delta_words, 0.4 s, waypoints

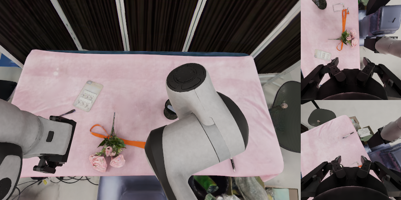R 176 550 108, 34 93 -11, -41 5 -91, 68. L -253 515 55, 0 100 -2, -7 -2 -100, 85. Camera 829, 1 93 38, 100 -1 0

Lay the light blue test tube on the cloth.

R left 62 down 52 away 119 tipnear 7 cw 21 tipright 17 close 11
